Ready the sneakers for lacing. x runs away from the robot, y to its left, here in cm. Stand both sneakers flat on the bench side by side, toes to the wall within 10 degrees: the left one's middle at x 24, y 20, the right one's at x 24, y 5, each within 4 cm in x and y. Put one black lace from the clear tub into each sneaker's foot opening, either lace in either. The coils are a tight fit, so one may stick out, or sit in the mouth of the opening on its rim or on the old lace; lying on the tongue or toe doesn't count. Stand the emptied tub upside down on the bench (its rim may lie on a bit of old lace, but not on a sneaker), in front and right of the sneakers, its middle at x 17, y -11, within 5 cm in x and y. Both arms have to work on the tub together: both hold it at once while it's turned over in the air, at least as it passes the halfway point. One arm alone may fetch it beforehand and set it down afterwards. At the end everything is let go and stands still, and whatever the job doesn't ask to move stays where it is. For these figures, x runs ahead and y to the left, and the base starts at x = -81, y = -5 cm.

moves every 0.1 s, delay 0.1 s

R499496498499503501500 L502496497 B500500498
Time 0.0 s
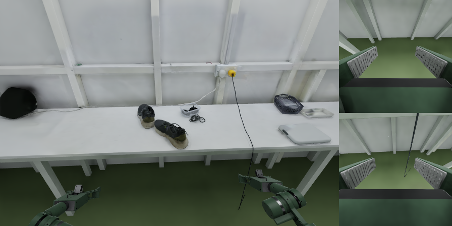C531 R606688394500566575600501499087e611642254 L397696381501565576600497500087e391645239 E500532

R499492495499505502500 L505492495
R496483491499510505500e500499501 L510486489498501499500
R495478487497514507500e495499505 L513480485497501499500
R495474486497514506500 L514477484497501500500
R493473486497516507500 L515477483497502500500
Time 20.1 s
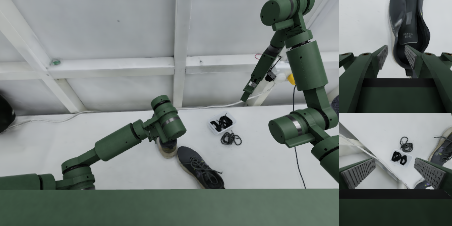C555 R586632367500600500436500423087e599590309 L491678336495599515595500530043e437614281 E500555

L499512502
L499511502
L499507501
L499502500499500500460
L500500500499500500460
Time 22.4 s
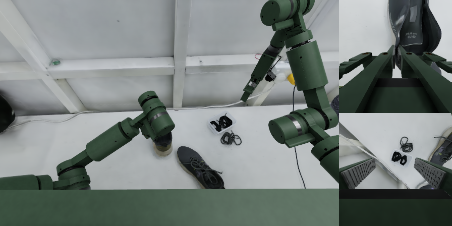C555 R586632367500600500436500423087e599590309 L479675335498599514598500520005e429620279 E500555

L450506488500511500496e462525483
L453504487500510500496e464521483
L462502489501508501496e471515485
L476501492501505501496e482509490
L491500497e493503496
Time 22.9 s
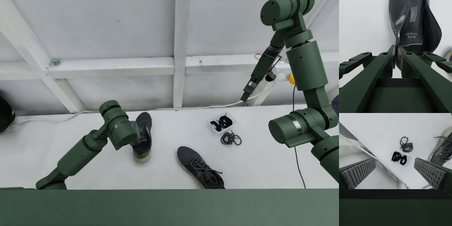C555 R586632367500600500436500423087e599590309 L459676330499599516600500504005e414629273 E500555

hold
hold
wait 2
L500506500
L500512500
L499514499
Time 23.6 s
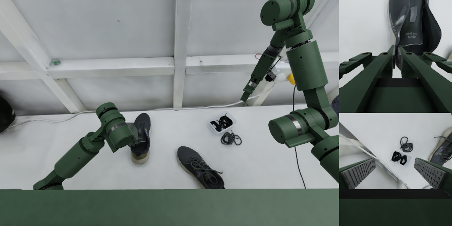C555 R586632367500600500436500423087e599590309 L458679329500599516600500503005e412631271 E500555

L500514499
L500508499
L499502500500500500539e505501495
L500500500500500500539e505501496
L501500499499499500532
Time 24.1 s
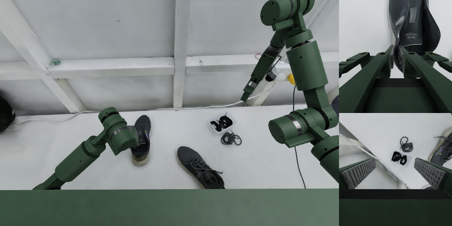C555 R586632367500600500436500423087e599590309 L458683329500599516600500502030e412632269 E500555

L500500500500499500513
hold
hold
hold
L500489498
L500478496
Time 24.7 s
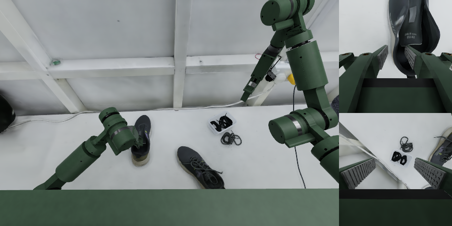C555 R586632367500600500436500423087e599590309 L458681329499599516600500503042e412631269 E500555

L494468499500500496540
L486462502499499493540
L474464508498497489533
L465466513498496484514
L461467514499495483500
